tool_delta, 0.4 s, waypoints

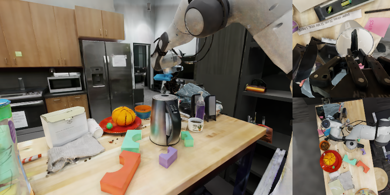R 190 218 903, 19 97 13, -61 2 79, 23. Camera 370, -1 25 97, 100 2 0

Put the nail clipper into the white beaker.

R498504541498499498478
